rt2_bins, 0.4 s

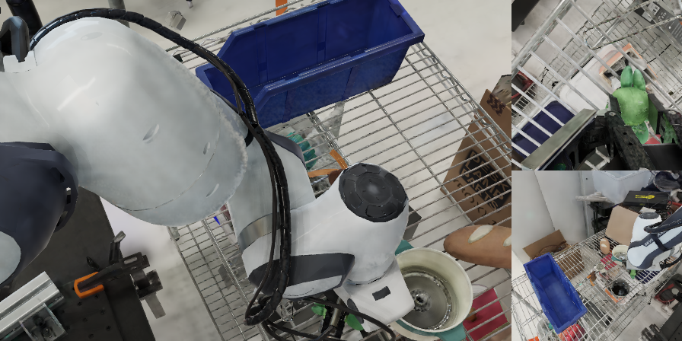R 595 -13 15, 1 0 -100, 65 76 1, 32. Camera 365 -259 904, 20 49 -85, 92 -39 0

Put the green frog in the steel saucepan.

0 120 132 149 128 134 128 253
